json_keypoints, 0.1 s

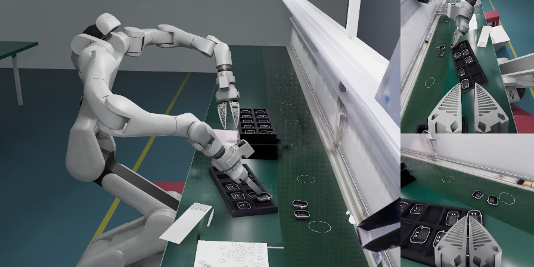R 592 -176 68, 60 31 -74, 46 -89 0, 2. L 472 158 203, 15 -50 -85, -98 1 -18, 38. Camera 542 -1766 870, -10 93 -34, 99 10 0
{"right": {"points": [520.8, -212.6, 157.1, 587.3, -166.0, 68.0, 597.5, -185.7, 68.1]}, "left": {"points": [454.0, 218.6, 305.5, 443.8, 158.5, 198.1, 500.7, 157.9, 208.7]}}

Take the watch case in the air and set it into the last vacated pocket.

{"right": {"points": [521.1, -211.7, 153.8, 587.9, -165.7, 64.8, 597.1, -183.4, 64.8]}, "left": {"points": [453.9, 218.8, 305.3, 443.0, 158.6, 197.9, 501.5, 157.9, 208.8]}}
